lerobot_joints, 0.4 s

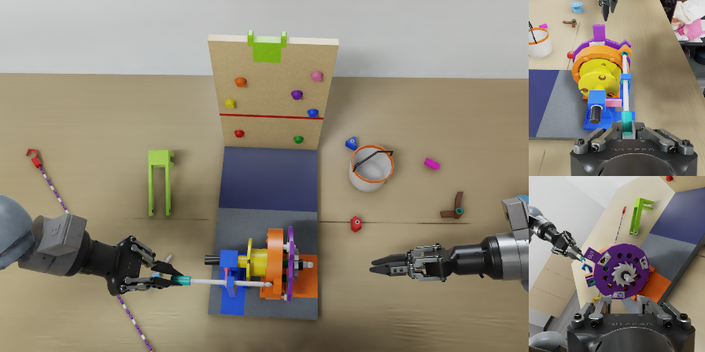R joints 27 12 -93 94 92 -22 -59, 354 -195 153, 2 93 -37, 52 -32 -79, 35. L joints 15 -11 29 -113 -38 15 62, 329 151 159, -5 -70 -71, -100 4 3, 15. Camera 152 1 913, 45 0 -90, 0 -100 0
{"right_j1.pos": 26.7, "right_j2.pos": 12.5, "right_j3.pos": -93.0, "right_j4.pos": 93.5, "right_j5.pos": 92.0, "right_j6.pos": -21.9, "right_j7.pos": -59.5, "right_grip.pos": 34, "left_j1.pos": 14.8, "left_j2.pos": -11.2, "left_j3.pos": 28.8, "left_j4.pos": -113.0, "left_j5.pos": -38.4, "left_j6.pos": 15.2, "left_j7.pos": 61.7, "left_grip.pos": 14}

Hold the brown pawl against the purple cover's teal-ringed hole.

{"right_j1.pos": 26.7, "right_j2.pos": 12.5, "right_j3.pos": -93.0, "right_j4.pos": 93.5, "right_j5.pos": 92.0, "right_j6.pos": -21.9, "right_j7.pos": -59.5, "right_grip.pos": 35, "left_j1.pos": 14.7, "left_j2.pos": -12.2, "left_j3.pos": 28.8, "left_j4.pos": -113.8, "left_j5.pos": -38.3, "left_j6.pos": 16.4, "left_j7.pos": 61.0, "left_grip.pos": 0}
